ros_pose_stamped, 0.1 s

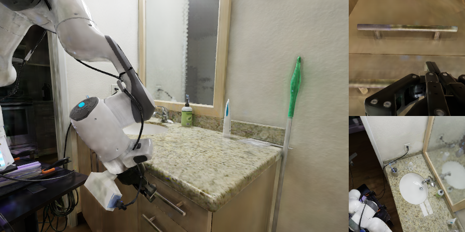R 153 -587 -98, 47 -19 -86, 38 92 0, 3. Camera -271 -842 240, 91 39 -16, 40 -92 2
pose: {position: {x: 0.1533, y: -0.5866, z: -0.0976}, orientation: {x: 0.188, y: 0.946, z: -0.050, w: 0.259}}
gripper: {position: 0.0025}

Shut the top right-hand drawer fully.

pose: {position: {x: 0.1364, y: -0.5800, z: -0.0725}, orientation: {x: 0.188, y: 0.949, z: -0.048, w: 0.249}}
gripper: {position: 0.0433}
